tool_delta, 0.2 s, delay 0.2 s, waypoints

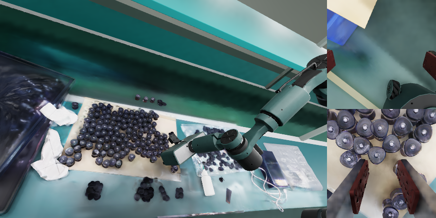R 229 516 253, -19 95 24, 78 -1 62, 26. L -350 680 -296, -23 88 41, 72 -13 68, 86. Base. Head -34 56. Camera 577, 29 71 64, 92 -38 0

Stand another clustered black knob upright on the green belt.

R488495508500500500499 L500500500500500500500 B500500500 E501500
